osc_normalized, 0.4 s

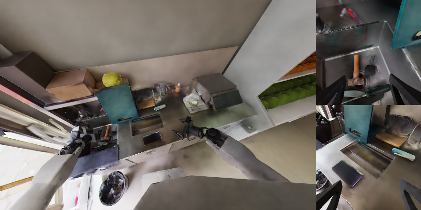R 398 -114 218, 59 68 -42, 75 -66 0, 88. L 510 506 82, 77 -12 -63, -15 -99 0, 69. Base. Head -8 52. Camera 167 52 778, 60 -9 -79, -15 -99 0

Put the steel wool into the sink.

[0.000, 0.000, 0.000, 0.000, 0.000, 0.000, -1.00, -0.182, 0.039, 0.254, -0.003, -0.086, -0.051, -0.55, 0.000, 0.000, 0.000, 0.000, 0.000]
